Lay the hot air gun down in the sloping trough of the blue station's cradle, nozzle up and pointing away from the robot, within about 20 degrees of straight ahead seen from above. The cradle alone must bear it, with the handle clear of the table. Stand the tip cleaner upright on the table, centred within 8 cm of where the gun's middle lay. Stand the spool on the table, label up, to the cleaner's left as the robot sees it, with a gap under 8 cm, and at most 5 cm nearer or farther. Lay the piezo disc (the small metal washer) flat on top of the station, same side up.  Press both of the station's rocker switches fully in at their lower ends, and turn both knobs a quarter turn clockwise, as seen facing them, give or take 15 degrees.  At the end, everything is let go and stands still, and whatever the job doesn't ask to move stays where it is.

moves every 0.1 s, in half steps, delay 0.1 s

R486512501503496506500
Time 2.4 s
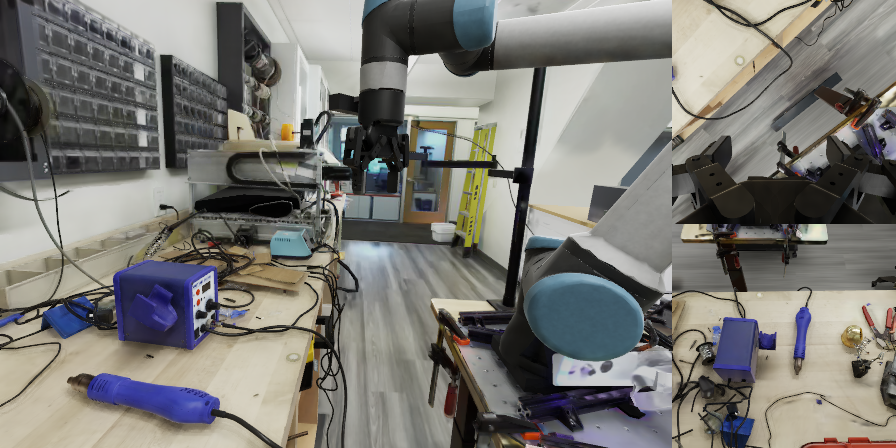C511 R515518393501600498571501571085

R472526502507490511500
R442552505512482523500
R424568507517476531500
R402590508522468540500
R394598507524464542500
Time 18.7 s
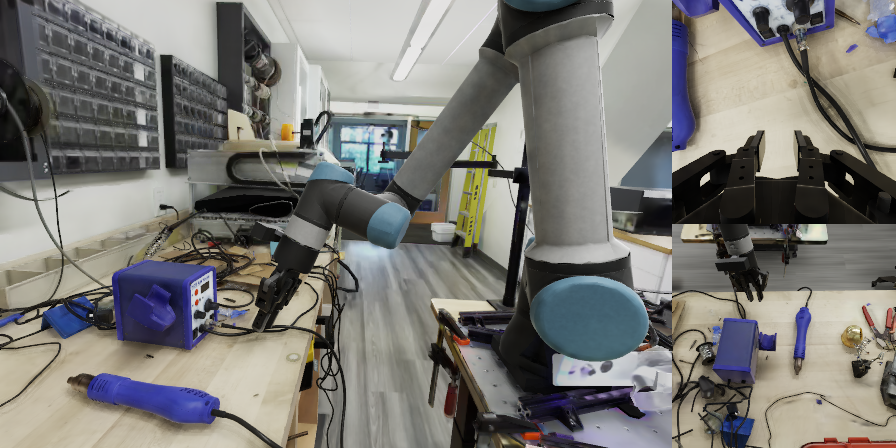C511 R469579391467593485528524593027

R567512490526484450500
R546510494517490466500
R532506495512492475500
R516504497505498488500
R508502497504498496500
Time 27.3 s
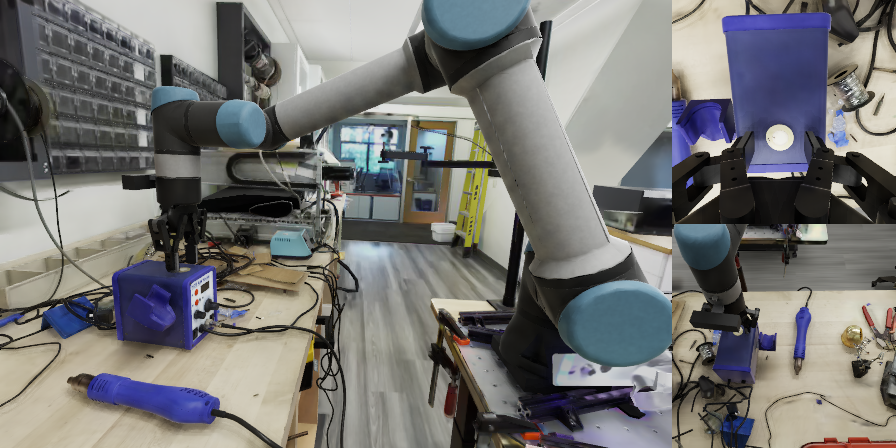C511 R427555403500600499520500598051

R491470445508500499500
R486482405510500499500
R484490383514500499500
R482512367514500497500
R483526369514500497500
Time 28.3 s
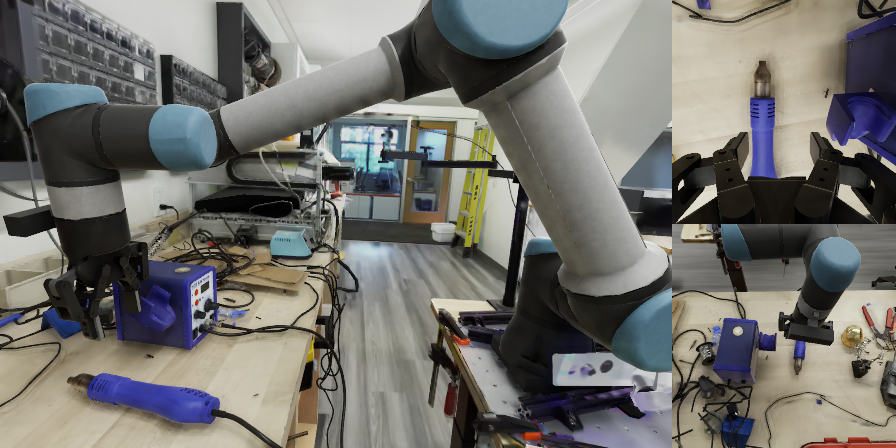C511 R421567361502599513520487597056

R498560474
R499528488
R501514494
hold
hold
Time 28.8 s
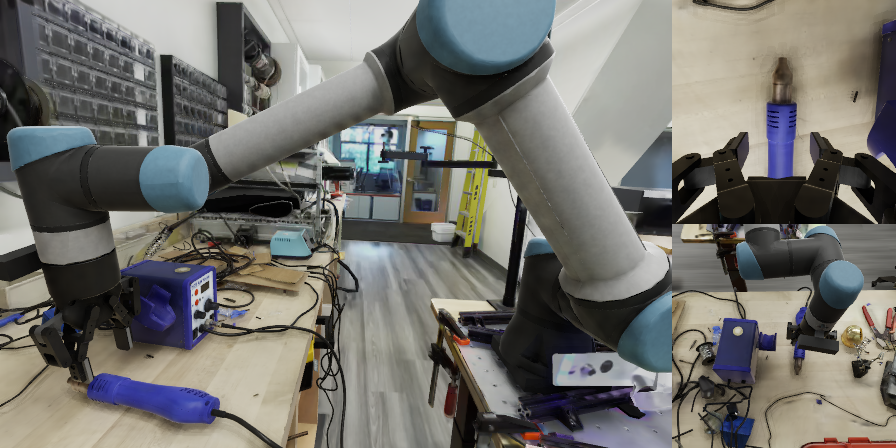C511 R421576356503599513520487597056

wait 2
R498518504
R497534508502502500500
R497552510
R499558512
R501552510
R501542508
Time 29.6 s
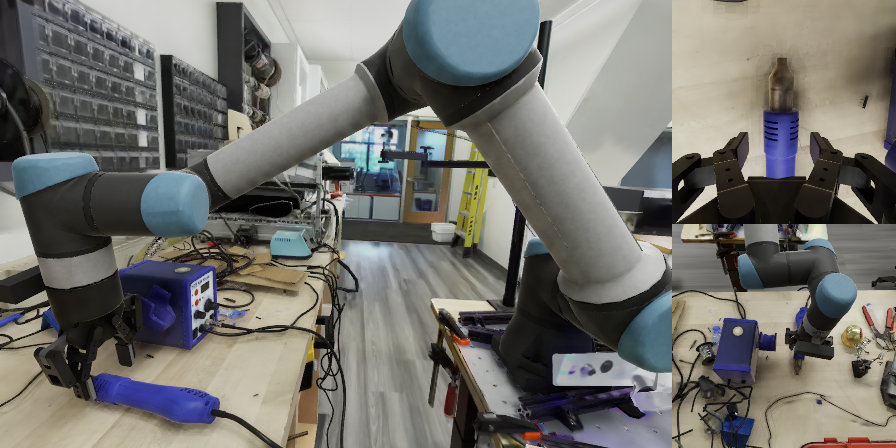C511 R420585358503599514521486597056

R501522506
R500512504
R500502504
hold
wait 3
R500500500500502500460
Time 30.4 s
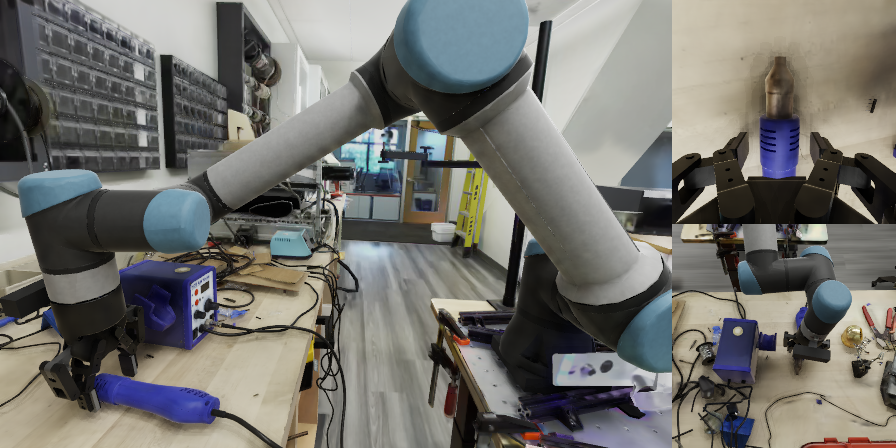C511 R420589358503599514521486597056

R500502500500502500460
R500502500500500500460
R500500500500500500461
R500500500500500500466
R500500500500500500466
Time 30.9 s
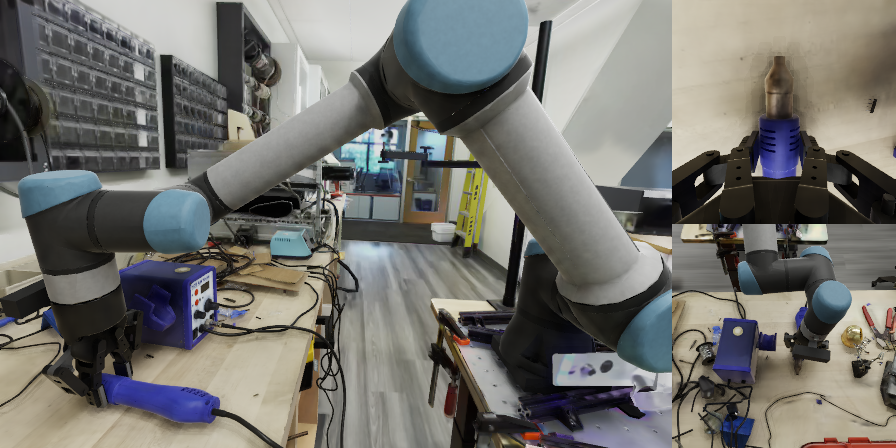C511 R420589358503599514521486597035

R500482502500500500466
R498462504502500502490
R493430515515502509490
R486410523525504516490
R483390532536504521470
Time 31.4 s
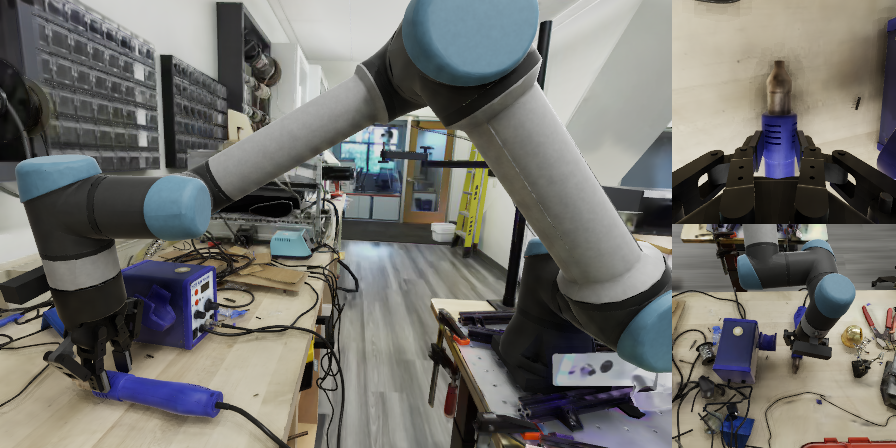C511 R420582360501598519522482596025

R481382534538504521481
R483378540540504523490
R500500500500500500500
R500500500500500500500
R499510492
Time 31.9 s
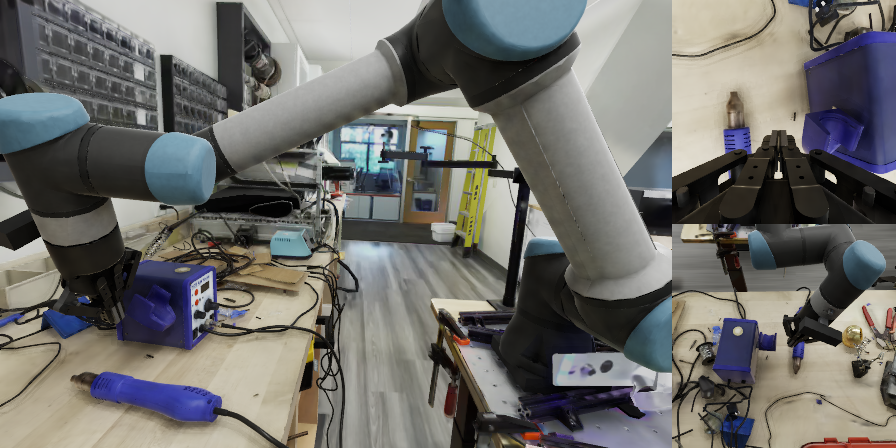C511 R418568366492592538526465590002

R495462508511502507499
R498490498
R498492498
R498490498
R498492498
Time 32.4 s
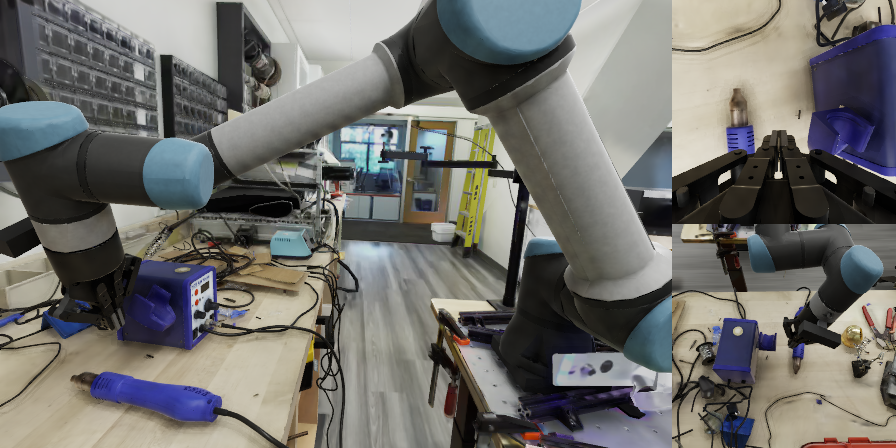C511 R418567366492592539527464589002

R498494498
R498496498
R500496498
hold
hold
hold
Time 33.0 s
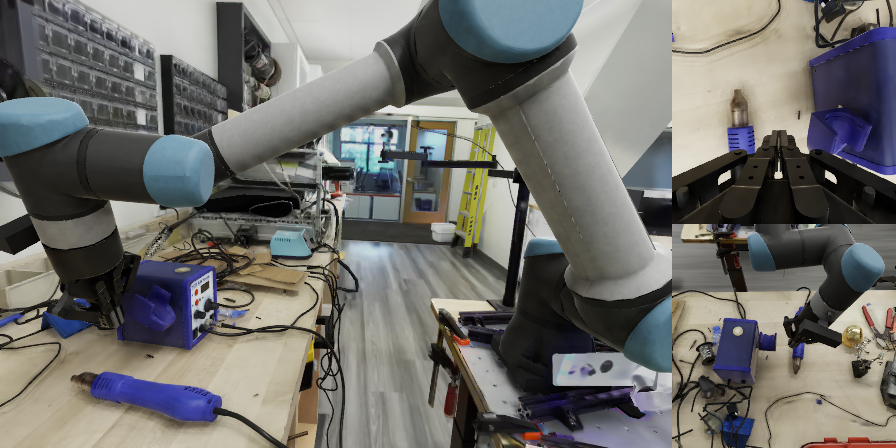C511 R417566366491592539527464589002

hold
R503512490492500495540
R506526481483498491540
R511546467469498485540
R515560461462498481540
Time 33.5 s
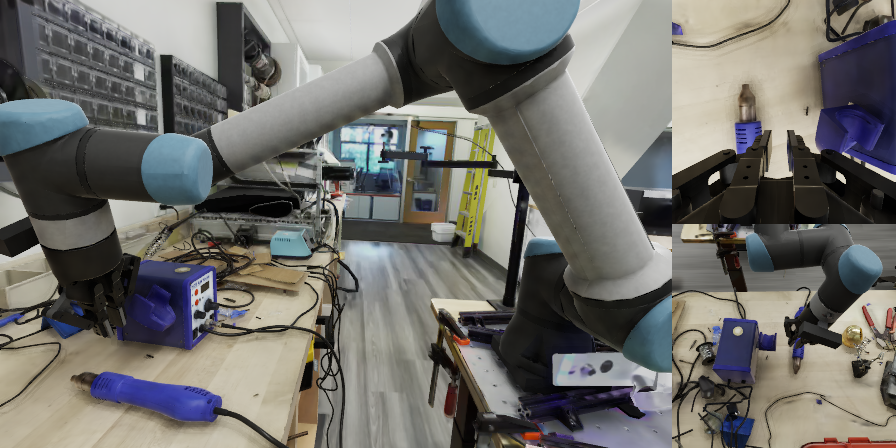C511 R418568364494594533525470592022

R513556465466500483528
R510544475477498486516
R505526492489500493500
R504516498496500496500
R502508504
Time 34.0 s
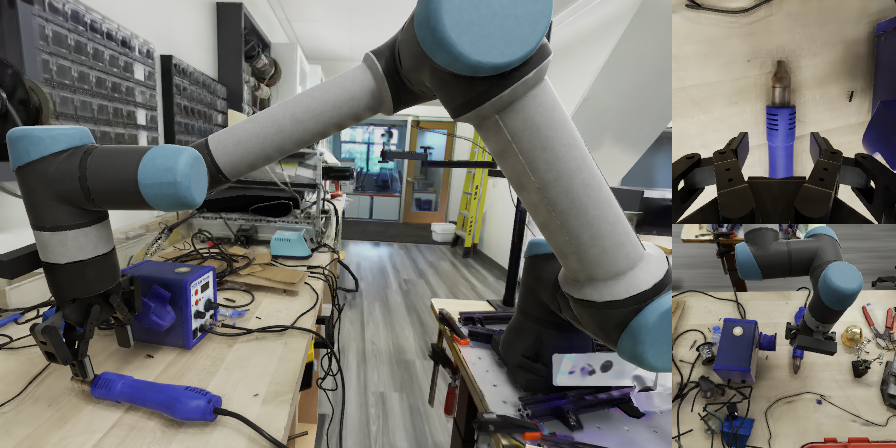C511 R420576357503599514523486596056

R502508502
R500506502
R500506502
R500504502
R502504502
R502504502
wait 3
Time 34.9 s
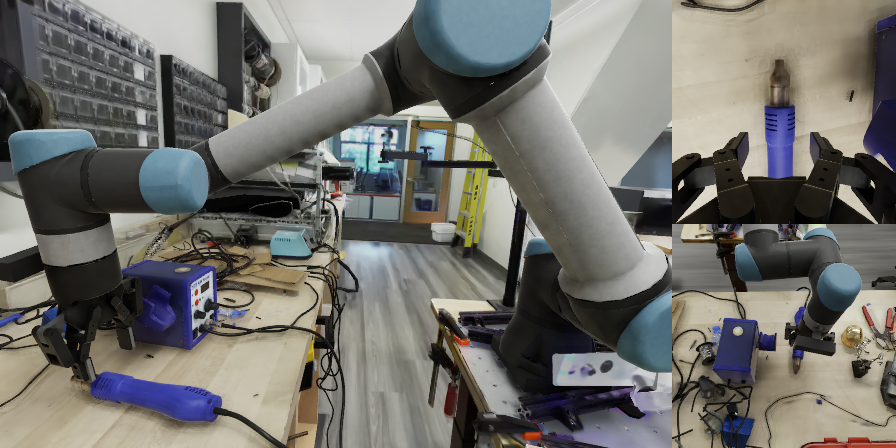C511 R420577358503599514523486596056

R500518502
R500534504500498500500
R501552508
R501558510
R503550508
R503540506
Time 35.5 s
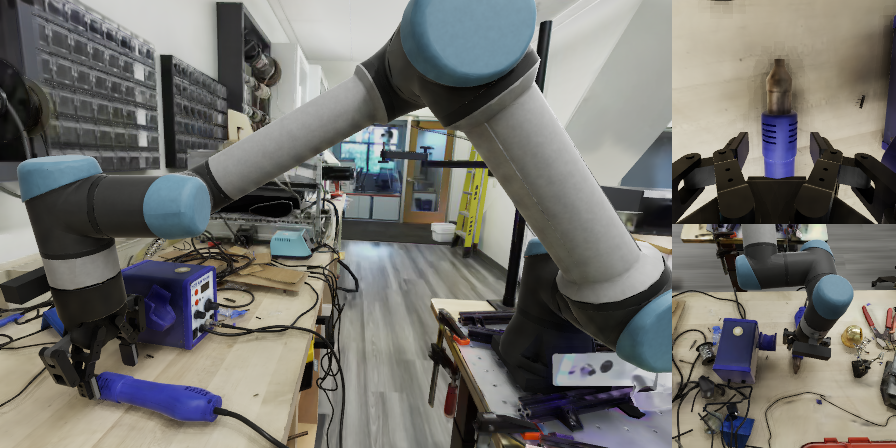C511 R420586359503599514522486597056

R502520502
R500510502
hold
hold
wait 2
R502500500500498500460
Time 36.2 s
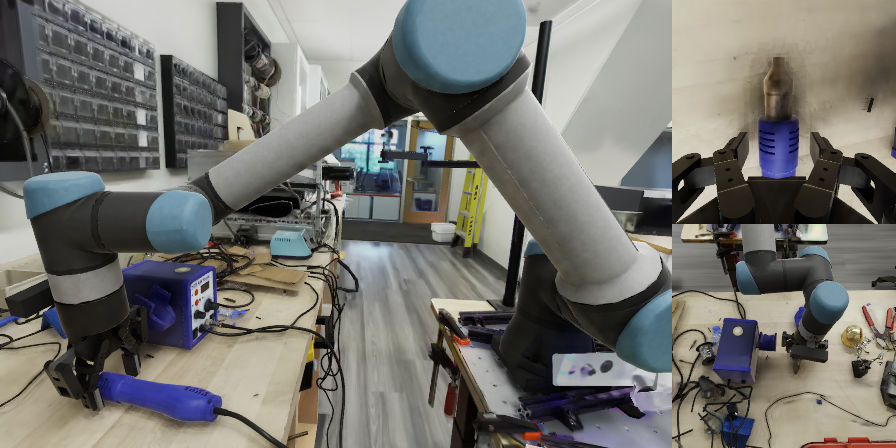C511 R420590360503599514522486597056

R502502500500498500460
R500500500500500500460
R498498498500500500461
R500498498500500500465
R500500500500500500465
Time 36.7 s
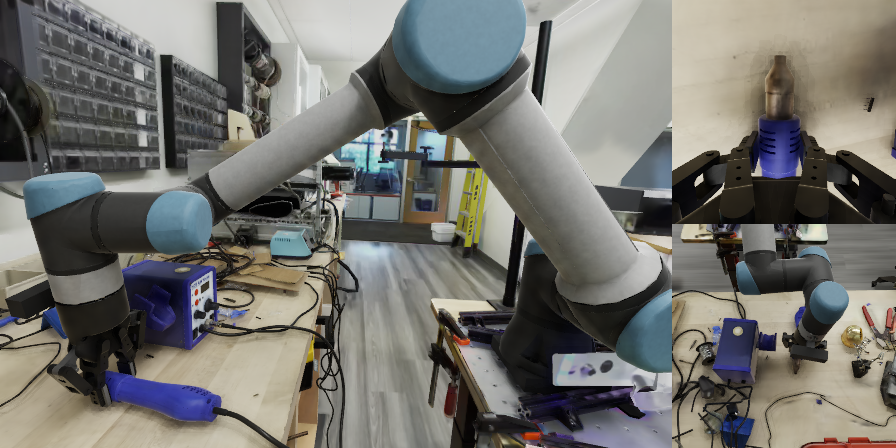C511 R421590360503599514522486597035

R500500500500500500465
R498498500
R498480500
R496462502504500502490
R491432513517502509490
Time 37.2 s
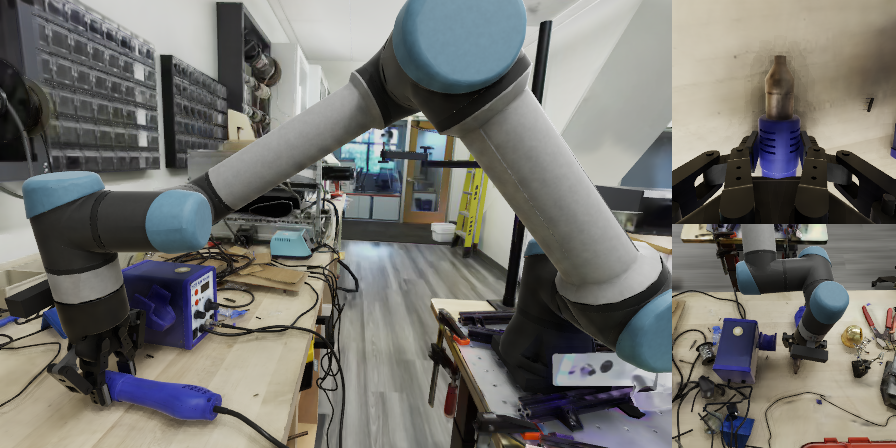C511 R421589360504599514521486597035

R484412523527504514490
R477390532538504519490
R475382536542504518490
R477380540544504520490
R480384546542504520490
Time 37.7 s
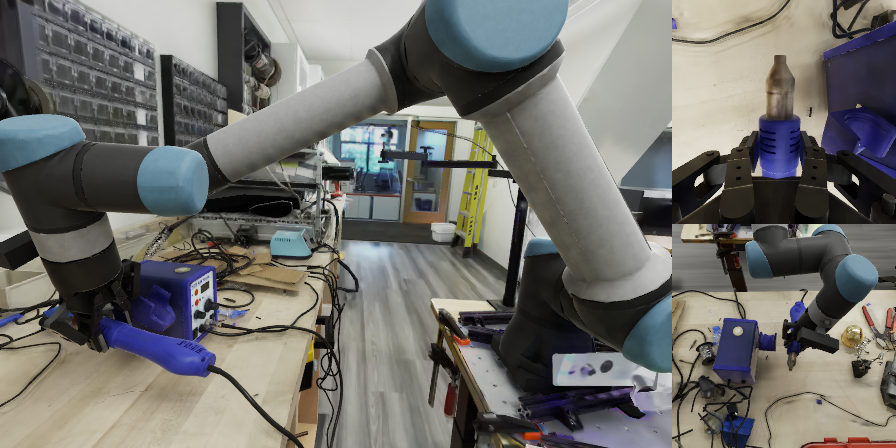C511 R417569366494592538526465590035

R486408551534504517490
R493428557529502516490
R501460562519502510490
R508476570515500509490
R503498556508502505490
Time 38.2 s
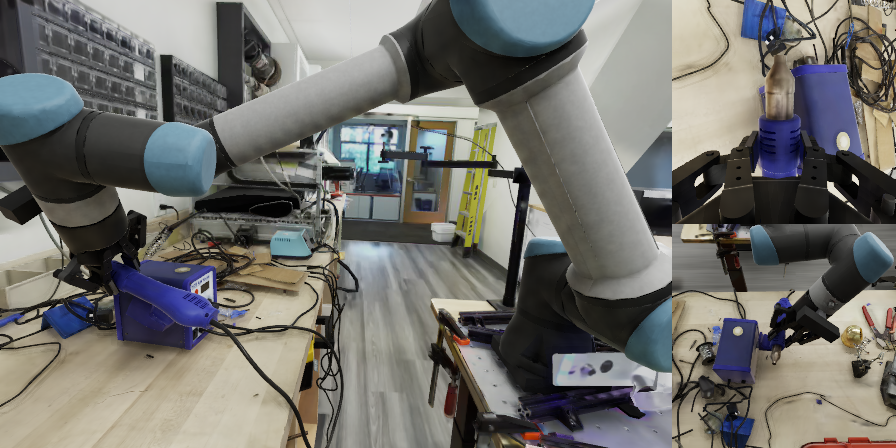C511 R415554379485579559533448579035

R499506538506500503490
R495506516
R499502508
hold
hold
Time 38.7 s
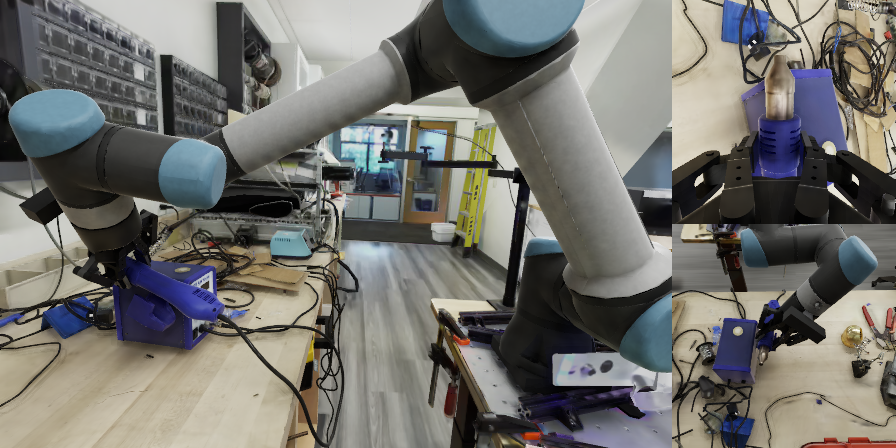C511 R415554385484577562534446577035

hold
R492516503
R482532504
R476542504
R478538504
R484526503
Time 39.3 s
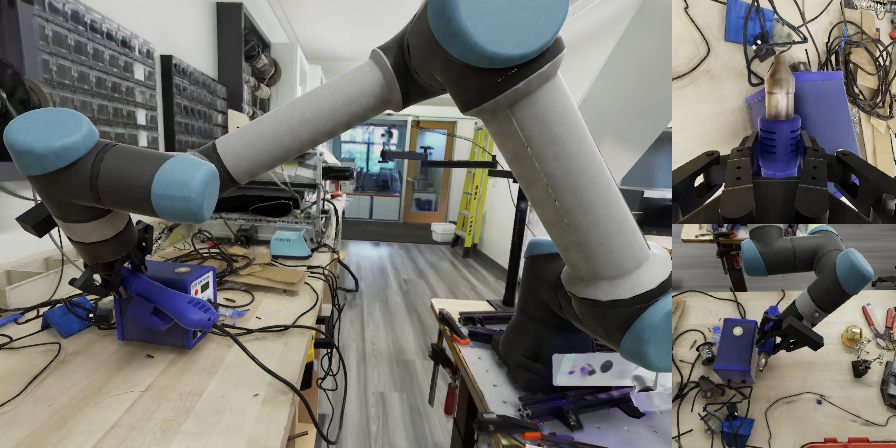C511 R412560385484577562534446577035

R490516503
R494506501
R496504500
hold
hold
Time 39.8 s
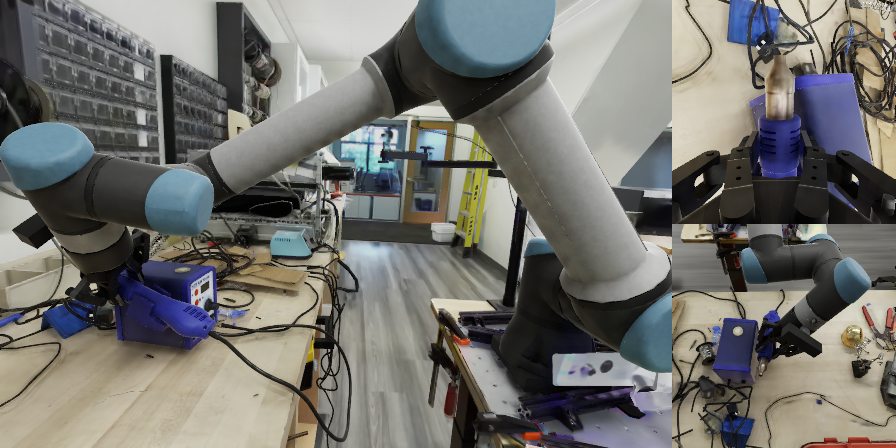C511 R411563386484577562534446577035

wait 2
R500500498500500500514
R500498498500500500513
R500498500500500500513
R500500500500500500507
R503486488
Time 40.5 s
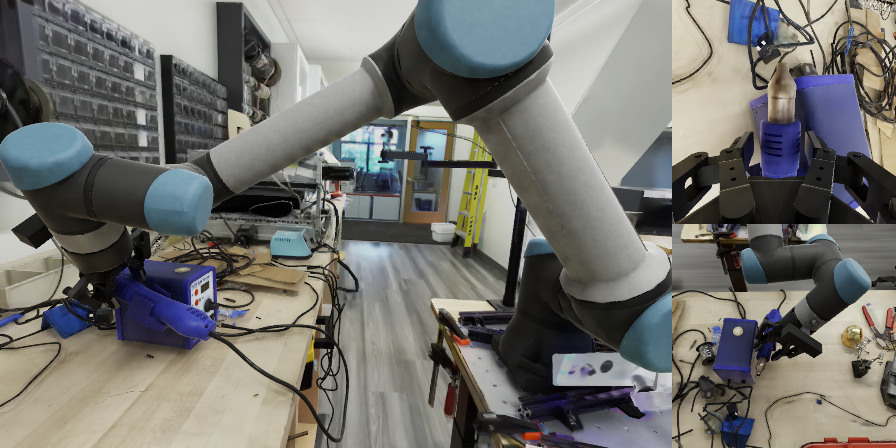C511 R411563386484577562534446577048

R506472475
R512458459496498502500
R516456448492496503500
R522470430479490508500
R527488417467484511500
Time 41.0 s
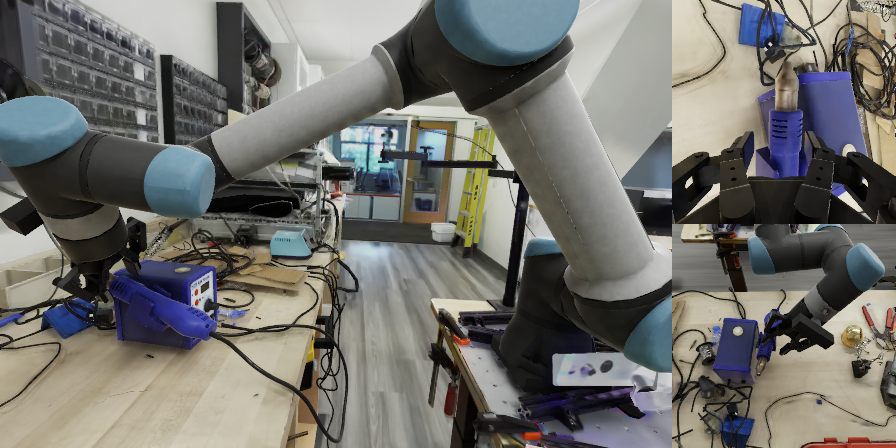C511 R413557378482579559533449579047

R535502395453476516500
R540506380447474519500
R543514370449474518500
R545520370455478516500
R545528372469482511500
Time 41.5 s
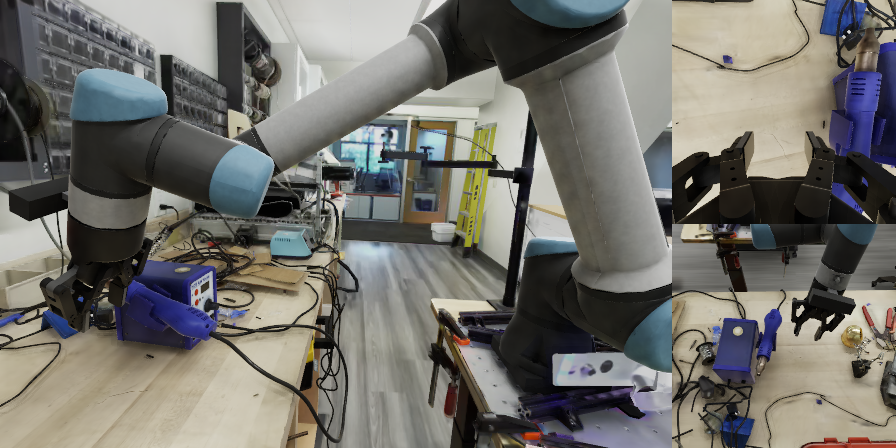C511 R420559354464591523522484596047

R547532371475486508500
R545540376486492505500
R546546378490496503500
R542548388
R540546400
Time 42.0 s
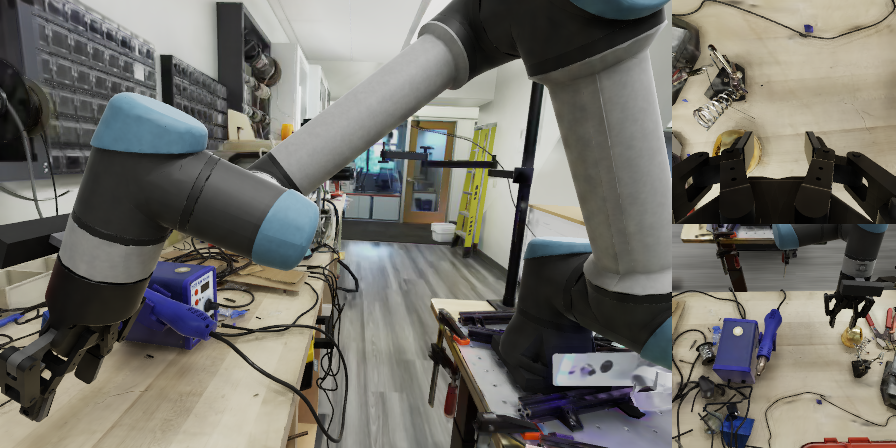C511 R430567325458591506514500599047

R530536429
R520524450
R510512477
R505506490
hold
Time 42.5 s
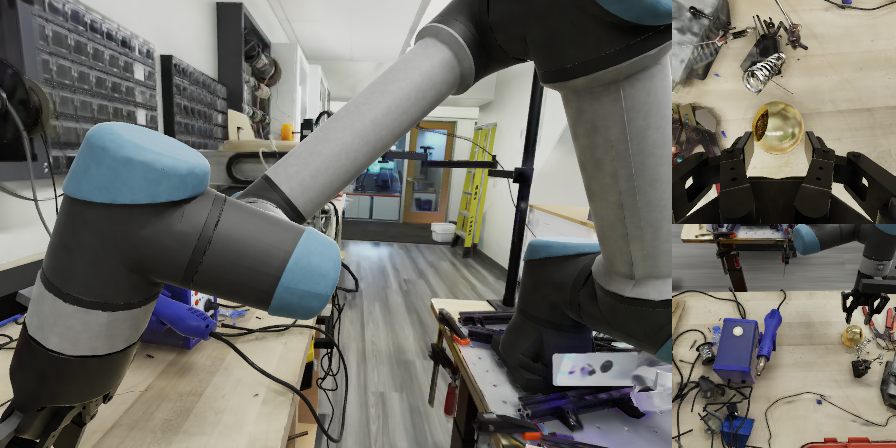C511 R435573313458591506514500599047

hold
R496522498500500500538
R490542499500500500538
R482562500500500500537
R480568502500500500524
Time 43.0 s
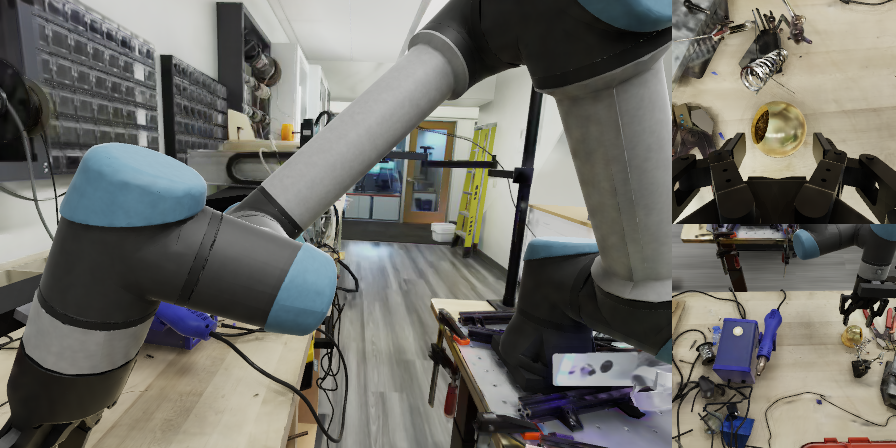C511 R434578312458591506514500599067

R478560502500500500512
R480546502
R488522501
R494510503
hold
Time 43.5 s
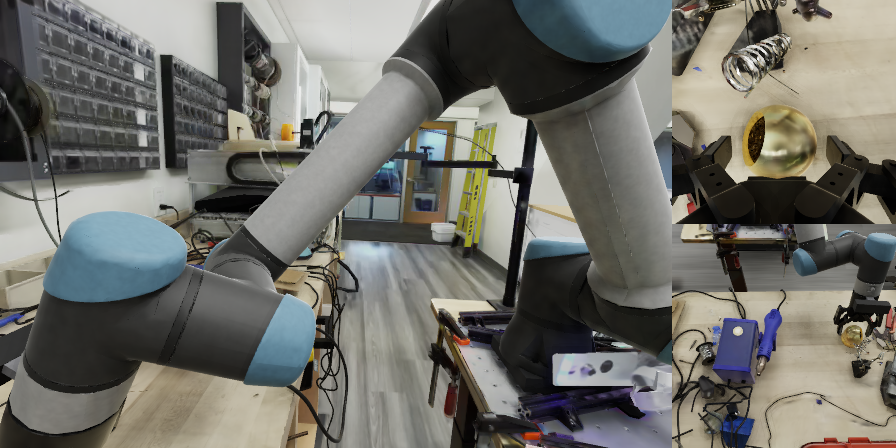C511 R430588313458591506514500599085

hold
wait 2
R500500500500500500460
R500500500500500500460
R500500500500500500460
R500500500500500500460
